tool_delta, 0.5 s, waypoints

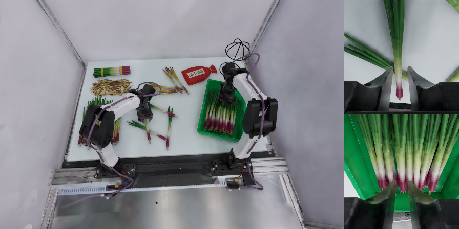R 274 859 498, 3 99 11, 97 0 -25, 20. L -155 916 433, -4 99 17, 98 1 22, 25. Camera 963, -1 89 45, 100 1 0

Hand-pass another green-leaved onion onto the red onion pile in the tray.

R500500500500500500499 L495497522501499500499
